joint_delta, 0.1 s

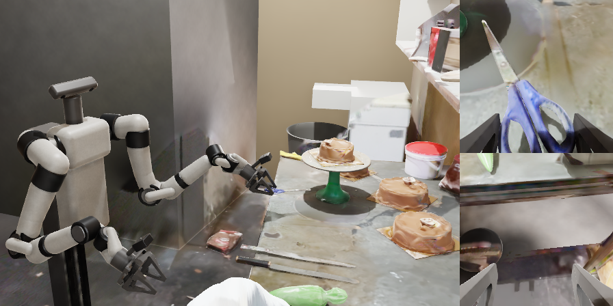R joints 12 27 13 -139 23 59 -11, 559 -232 84, 84 22 -49, 25 -97 0, 59. L joints 0 -1 35 -128 -26 67 -39, 556 444 102, 81 24 -54, 29 -96 1, 58. Torso joints 640. Base. Camera 1319 -1092 871, -49 80 -34, 85 53 0

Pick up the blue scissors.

R500500500500500500500501 L500513500499503501489485 B500500500
